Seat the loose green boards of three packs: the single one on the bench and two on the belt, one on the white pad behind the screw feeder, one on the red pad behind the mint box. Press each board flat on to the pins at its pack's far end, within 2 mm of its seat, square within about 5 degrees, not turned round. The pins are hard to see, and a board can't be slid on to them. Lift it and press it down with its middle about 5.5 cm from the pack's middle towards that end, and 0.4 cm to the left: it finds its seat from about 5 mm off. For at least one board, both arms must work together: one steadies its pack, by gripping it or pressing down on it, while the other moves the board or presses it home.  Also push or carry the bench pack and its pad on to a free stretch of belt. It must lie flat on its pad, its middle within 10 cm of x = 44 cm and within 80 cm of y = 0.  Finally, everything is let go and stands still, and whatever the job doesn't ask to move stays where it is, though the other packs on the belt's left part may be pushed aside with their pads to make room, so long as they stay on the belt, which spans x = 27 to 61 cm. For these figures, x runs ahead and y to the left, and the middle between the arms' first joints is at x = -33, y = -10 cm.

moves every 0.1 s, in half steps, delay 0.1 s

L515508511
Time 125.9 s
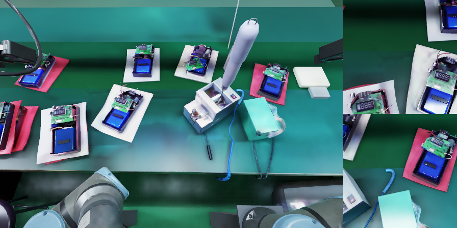C563 R594579324501588548600500497088 L409582327504588547600497499088

L527514522498498500500
L557530547496494500500
L576540563494492500500
L599552580492490500493
L605554586492490500493
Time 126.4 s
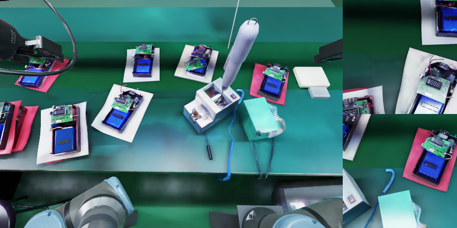C563 R594579324501588548600500497088 L422589338501590544600497503087

R507510512496504500500 L612558589492490500491
R514520525494506502500 L612554591492490500500
R527540550488512505495 L612556591492490500495
R534552568484516505495 L610554591492490498500
R546570589478524505491 L610556591494490498494
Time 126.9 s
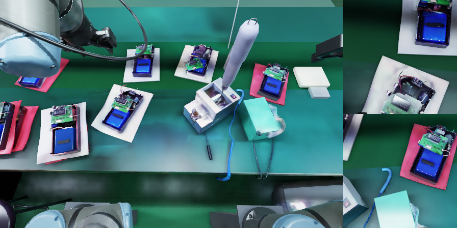C563 R598584330502590543600501492086 L446601357498593538599498511077

R550578597476526507495 L610554591492490500500
R556582603476528507491 L612556591492490500494
R554582603476526507495 L612556591492490500500
R554582603474528508491 L612558589492488500494
R554584603474528508495 L612556591492488500500
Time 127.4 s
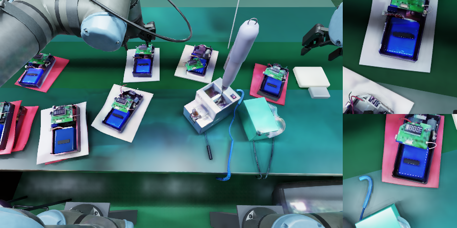C563 R609602352504597524596503471074 L471614377495595532598498519069

R554584601474528508491 L614558587492490500495
R550586601476526507495 L615562583494492500500
R544592597480522507493 L619566573496494500500
R538600596482518505500 L620568567496494500500
R528608590488512503500 L626570556496496500500
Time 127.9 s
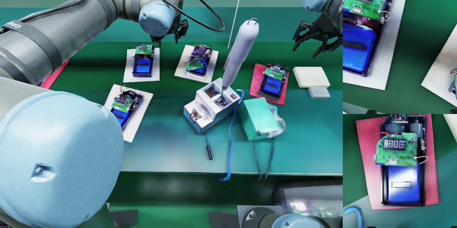C563 R622625377501600504587501451063 L500629398493596526596500527064

R521612587490510503500 L627572550496496500500
R511606573496506502500 L618568537
R506596562 L608564529
R501568542 L577546517
R500548530 L555534513
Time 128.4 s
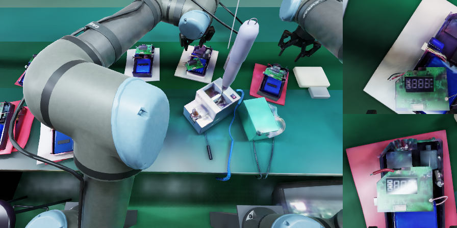C563 R625648393500600500585500447063 L526644406492597524596500528064

R499520516 L522514505
R498510508 L510506503
hold
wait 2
L498514504
L494530506
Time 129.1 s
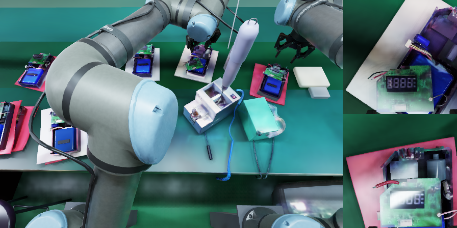C563 R625650395500600500585500447063 L529646407492597524596500528064

R500518502 L489560513
R500536502 L485580515
R500566502 L485588515
R500582502 L485582513
R500582502 L489570513
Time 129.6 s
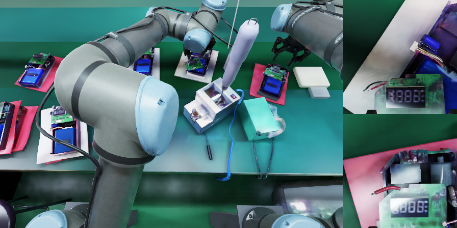C563 R625660396500600500585500447063 L526662410492597525596500528064

R500568500 L491558513
R500548498 L496542508
R500536498 L496530506
R500518498498500500495 L498516502500500500494
R500508498498500500495 L498508502500500500494
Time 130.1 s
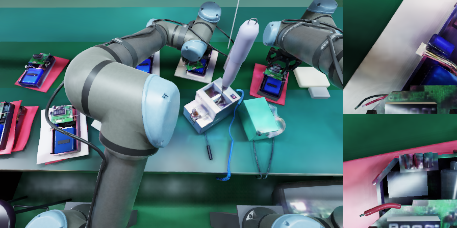C563 R625670396500600500585500447063 L525670412492597525596500528063

R500502498500500500490 L500504500500500500490
R500500500500500500495 L500502500500500500495
R500500500500500500460 L500502500500500500460
R500498500500500500460 L500502500500500500460
R500500498500500500460 L500502500500500500460
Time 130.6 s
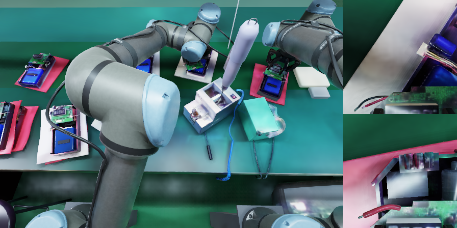C563 R625671396500600500585500447049 L525671412492597525596500528049

R500500498500500500460 L500502500500500500460
R500500498500500500460 L500502500500500500460
R500500498500500500460 L500502500500500500460
R500486502 L500486502
R502472504 L502470504500504500490
